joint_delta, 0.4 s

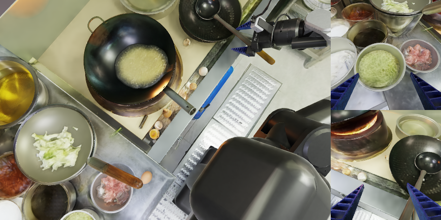R joints 60 -76 -30 -93 18 -39 -11, 261 -546 155, 76 26 -60, 37 -93 7, 89. L joints 52 44 44 -124 109 48 145, 246 418 174, 75 -31 -59, -38 -93 0, 103. Camera 212 4 981, 12 -17 -98, -80 -59 0

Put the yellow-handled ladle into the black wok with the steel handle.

R387449668421515861530475
